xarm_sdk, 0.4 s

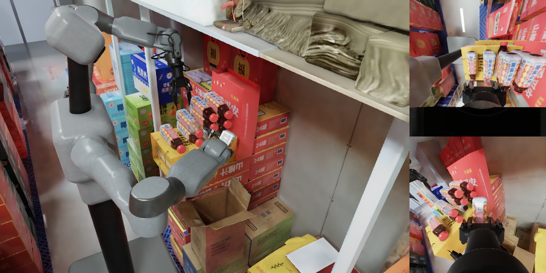R 517 -131 661, 48 70 -53, 65 -69 -33, 56. L 431 101 787, -2 -36 -93, 99 9 -5, 66. Camera -7 -1054 1428, 36 75 -55, 90 -43 0
right.set_servo_cartesian([517.3, -131.3, 661.2, -148.6, -51.3, 17.7])
right.set_gripper_position(534)
left.set_servo_cartesian([430.9, 100.6, 786.5, -176.8, 20.8, 96.4])
left.set_gripper_position(624)

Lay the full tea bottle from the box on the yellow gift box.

right.set_servo_cartesian([520.9, -128.1, 684.7, -143.7, -57.1, 16.9])
right.set_gripper_position(342)
left.set_servo_cartesian([431.0, 100.5, 786.3, -176.8, 20.9, 96.5])
left.set_gripper_position(627)
